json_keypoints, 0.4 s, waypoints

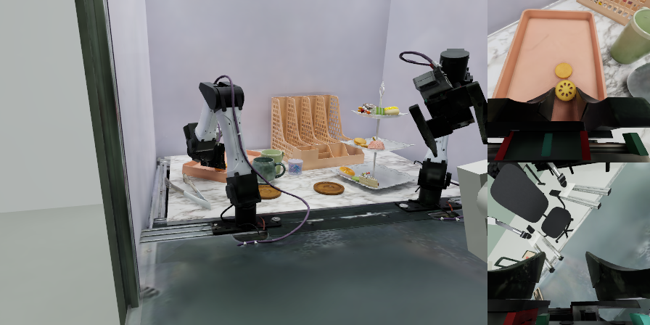R -282 -91 297, -76 56 -34, 65 61 -45, 88. L 453 319 41, 70 -61 -37, -65 -76 2, 43. Camera -875 492 478, 93 -19 -30, -20 -98 0
{"right": {"points": [-191.7, -158.1, 337.8, -317.7, -123.6, 321.9, -247.1, -57.8, 272.9]}, "left": {"points": [369.7, 392.3, 86.0, 432.4, 294.8, 41.7, 473.9, 342.8, 40.3]}}

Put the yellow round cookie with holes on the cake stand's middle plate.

{"right": {"points": [-191.3, -157.9, 337.8, -317.4, -123.5, 321.9, -246.8, -57.7, 273.0]}, "left": {"points": [351.5, 364.8, 187.1, 422.2, 273.1, 149.0, 451.2, 304.7, 150.9]}}
